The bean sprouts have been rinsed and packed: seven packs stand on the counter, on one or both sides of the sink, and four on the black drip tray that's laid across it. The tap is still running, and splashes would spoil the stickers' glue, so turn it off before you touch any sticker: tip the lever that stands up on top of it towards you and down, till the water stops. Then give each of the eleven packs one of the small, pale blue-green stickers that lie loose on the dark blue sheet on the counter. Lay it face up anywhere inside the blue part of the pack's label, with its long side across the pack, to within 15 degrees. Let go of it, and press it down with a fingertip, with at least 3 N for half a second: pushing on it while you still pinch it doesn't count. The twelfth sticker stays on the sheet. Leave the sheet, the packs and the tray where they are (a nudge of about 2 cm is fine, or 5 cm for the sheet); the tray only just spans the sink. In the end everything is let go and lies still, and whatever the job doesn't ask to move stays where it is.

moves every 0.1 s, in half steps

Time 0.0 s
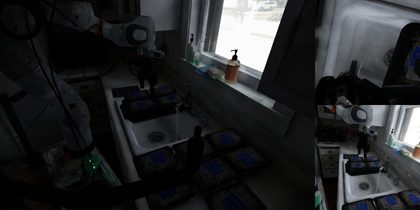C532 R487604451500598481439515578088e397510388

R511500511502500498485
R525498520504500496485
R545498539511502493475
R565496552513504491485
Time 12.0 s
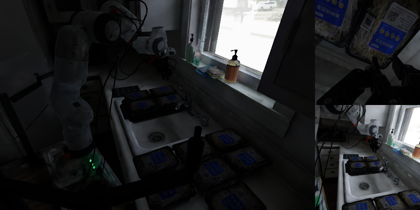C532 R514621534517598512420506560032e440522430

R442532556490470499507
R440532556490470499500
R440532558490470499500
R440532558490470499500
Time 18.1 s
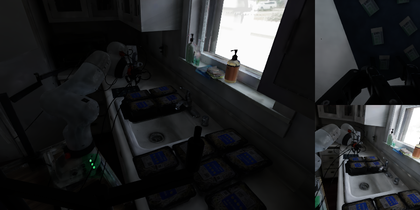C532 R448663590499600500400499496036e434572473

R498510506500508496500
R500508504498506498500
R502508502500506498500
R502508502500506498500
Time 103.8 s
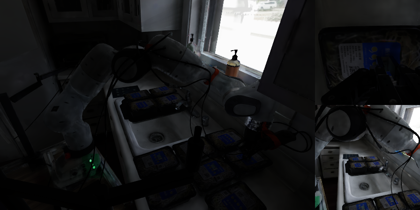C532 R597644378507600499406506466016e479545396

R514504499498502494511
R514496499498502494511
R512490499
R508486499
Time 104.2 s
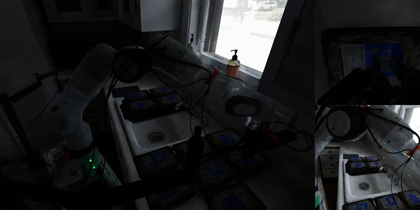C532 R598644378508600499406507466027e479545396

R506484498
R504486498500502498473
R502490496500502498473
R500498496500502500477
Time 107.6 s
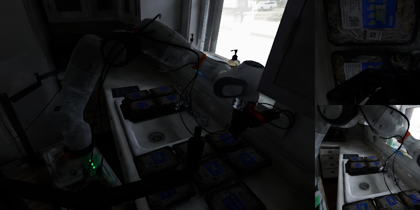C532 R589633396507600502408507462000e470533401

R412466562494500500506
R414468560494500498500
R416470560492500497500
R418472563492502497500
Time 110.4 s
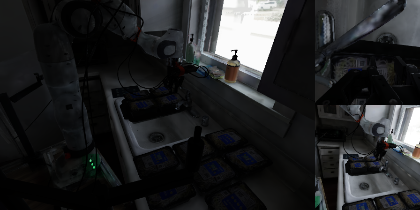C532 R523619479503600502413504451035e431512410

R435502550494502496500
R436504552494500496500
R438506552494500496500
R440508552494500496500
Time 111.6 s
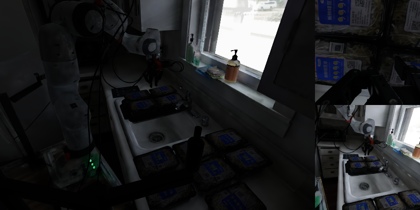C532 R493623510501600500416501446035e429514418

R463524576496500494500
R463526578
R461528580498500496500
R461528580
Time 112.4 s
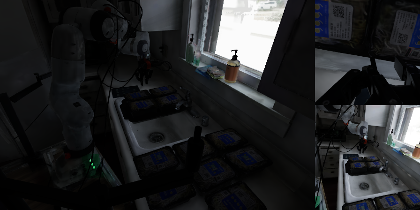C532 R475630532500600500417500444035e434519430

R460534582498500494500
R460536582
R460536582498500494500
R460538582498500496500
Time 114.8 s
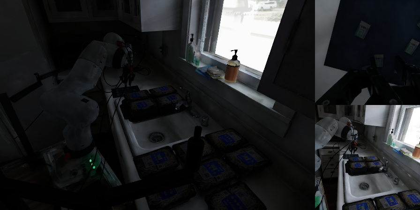C532 R437658584495600501422497437035e433558468

R501522514497502488500
R501522514497500488500
R503518510497502488500
R507514509497502488500
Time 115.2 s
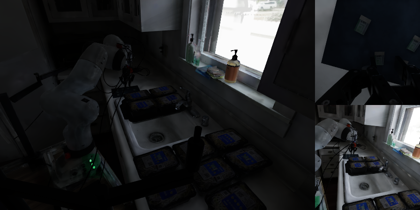C532 R435660585495600500423497437035e432561469

R510510505499502488500
R512508503499502488500
R510506503499502488500
R510506503499502488500
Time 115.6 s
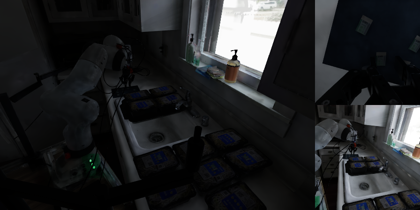C532 R436661586497600500422498437035e432562470

R506506502499502490500
R504504502498500494500
R502504500
hold
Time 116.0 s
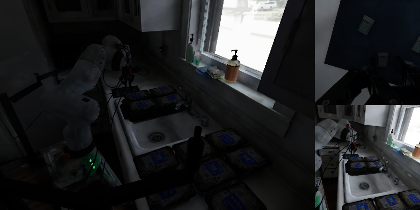C532 R436662586501600500422501437035e430562471

hold
hold
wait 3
R498506502500502502500
R498514506500506502500
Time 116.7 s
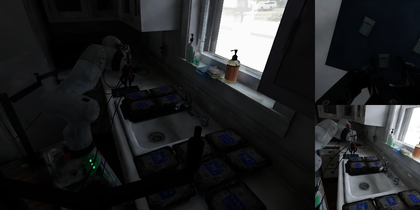C532 R437662586501600500422501438035e430563471

R498518506
R498520506
R496516506
R496512506
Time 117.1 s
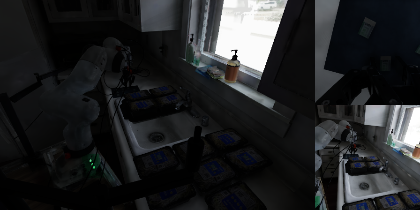C532 R437665586501600499421500439035e431565471

R496508506
R496506506
R496508504
R496512502
R496516502
R494518500500500500500
R494518500
R494520500
R494520500
R494520500
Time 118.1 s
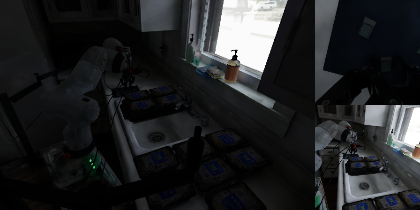C532 R437665586500600499421500439035e431565472

R494518500500500500464
R494518500500500500464
R494520500500500500469
R492520497498500502479
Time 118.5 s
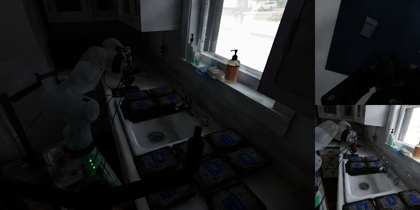C532 R437665586501600499421500439016e431565472

R492520497498500502484
R492520497498500502484
R492520497500500502484
R492520497
R492520497
R492520497
R494506494
R495490490
R500476474502502500490
R505462458
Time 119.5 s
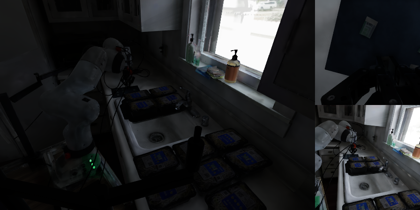C532 R437665586501600499420500439016e431564471

R512446437
R522430417500504500490
R529414392
R531404370502506502490
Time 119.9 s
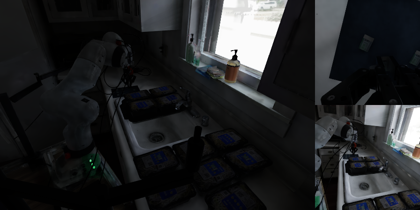C532 R442659579502600499420501440016e433554466

R525408363502504504490
R519416363502504504490
R513426369
R509434372502502504490
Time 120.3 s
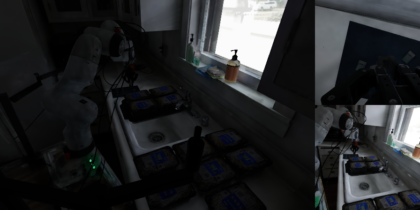C532 R447649565502600498418501443016e435539455

R508440376
R510442380
R514444381
R516444383504500502490
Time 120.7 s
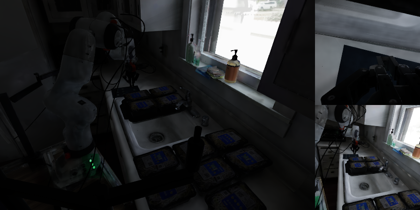C532 R451643551502600497417500445016e434529445

R514446383
R514446383
R514448383506500502490
R514450385506500502490
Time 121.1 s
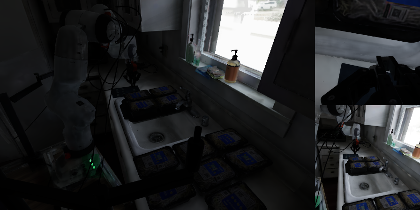C532 R455637538501600497416499446016e431521434

R516454385506500502490
R516456383506500500490
R518458385506498500490
R518460385506500498490
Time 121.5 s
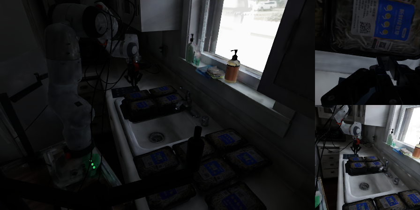C532 R459633526500600497415498447016e427515425

R520460385506500498490
R522462385506500498490
R522464385506500498490
R522466383506500498490
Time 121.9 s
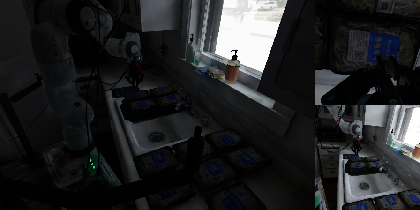C532 R464628511500600497415499448016e420511415

R520468385506500500490
R518470383506500500490
R518472383
R516472383504500500490
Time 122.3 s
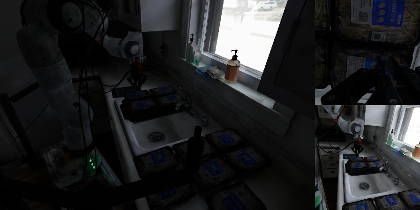C532 R469625498501600498414499449016e414509406

R514474383
R514476383504502500490
R512478385
R512480385
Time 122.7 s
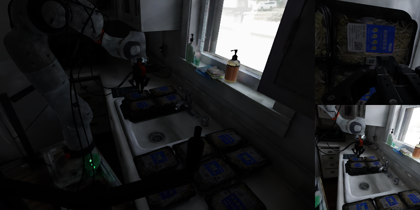C532 R474622484501600497413499450016e408509398

R512480385506500500490
R510482388
R510484386506502500490
R510486386
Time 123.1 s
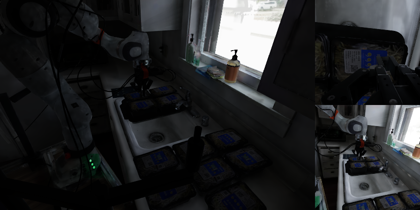C532 R478621471500600498413499452016e403509391

R512488389
R514490387
R514492387502498496490
R514494389
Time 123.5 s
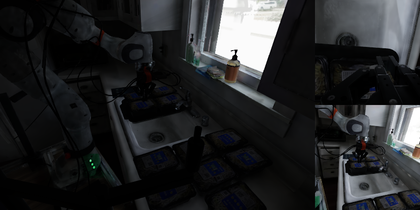C532 R483619455499600499412499453016e397511385

R514494389502500496490
R512496389
R511498391
R511500391502498498490
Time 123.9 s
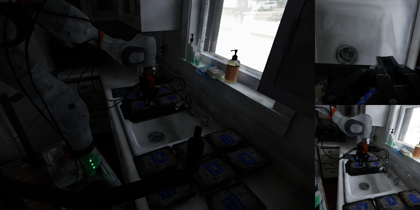C532 R487619441499600499411499455016e392512381

R509500390
R509502394502498498490
R509504396
R509506396502498496490
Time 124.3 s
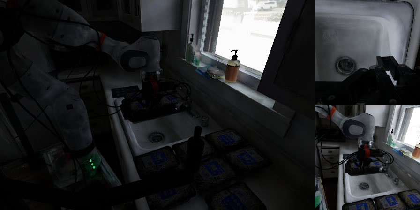C532 R491619428499600499410499456016e390513379

R507506400
R507508400502498496490
R507508402
R508510404502498496490
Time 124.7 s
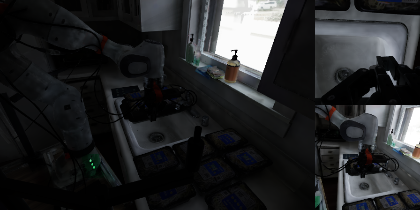C532 R495620411499600498409498458016e388514379

R508512404
R510514406504498496490
R514516409
R518518409502498496490
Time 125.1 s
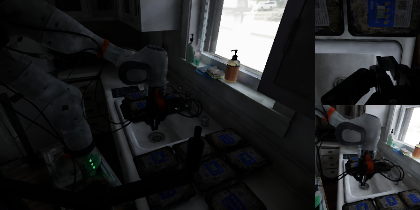C532 R497622399499600499409498459016e387514378

R520520409
R524518409502498496490
R526518410
R526520406500498496490
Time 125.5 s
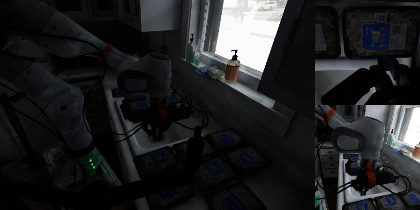C532 R499625385499600499408499460016e389514379

R526520408
R524524407500498496490
R526524408
R524526407
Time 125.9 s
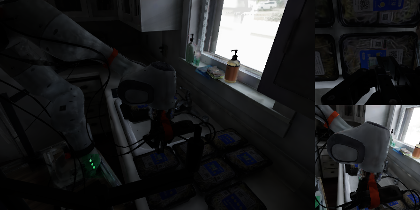C532 R503628370499600500408499462016e396512379

R524528407500498498490
R524530407
R524530411
R518522437
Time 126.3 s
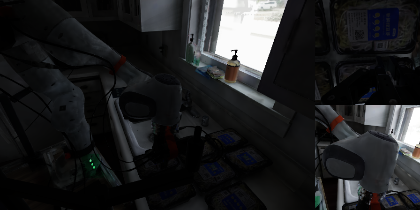C532 R506633355499600498407498462016e404511380

R517522451502498496490
R516520465
R516520469506500496490
R516518473506500496490
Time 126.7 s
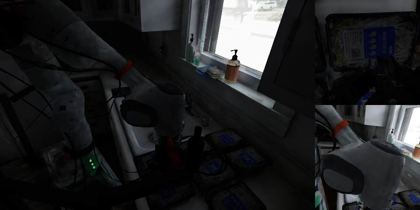C532 R507636348498600497407497463016e410510381

R513512485506498496490
R513512491504498494490
R512512497504496494490
R510512497506498494490
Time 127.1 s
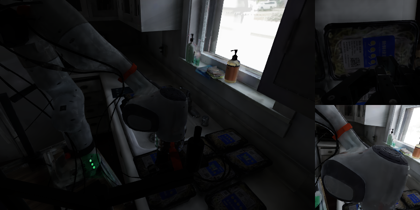C532 R508638345498600497407497464016e414510382

R508512497506498494490
R508512495506498494490
R508514495506498494490
R508510501506498494490
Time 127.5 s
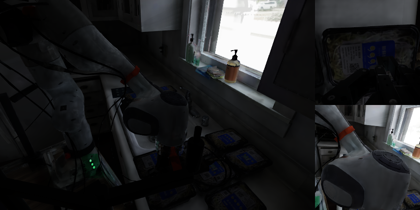C532 R508640342498600497407497464016e417510382

R508506505506496494490
R507502509506496494490
R507500511506496494490
R505498510506498494490
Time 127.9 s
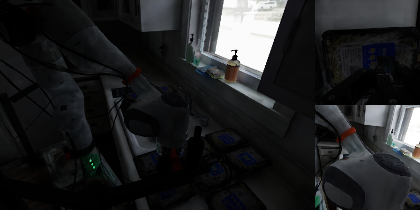C532 R509640342498600497407497464016e418510383

R505498510506498494490
R503498508506498494490
R502500506504498496490
R500500506
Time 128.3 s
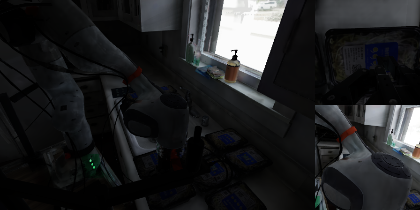C532 R509640342500600499407499463016e418510382

R498500506
R498500506
R498500506
R498500506
R498500506
R498500504
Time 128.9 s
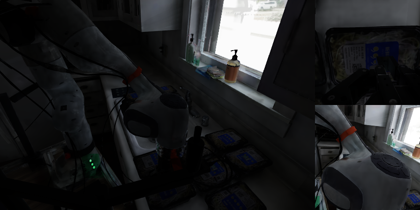C532 R509640343500600499407500462016e418510382

hold
hold
hold
hold
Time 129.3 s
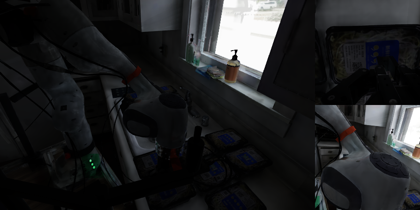C532 R509640343500600500407500462016e417510382

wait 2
R500508498
R500516498
R500522498
R500528498
R500526496
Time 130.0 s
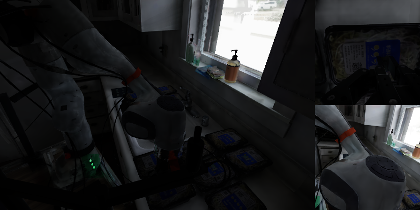C532 R509642344502600501407502463016e418510382

R500524494
R502520494
R502518494
R502514494
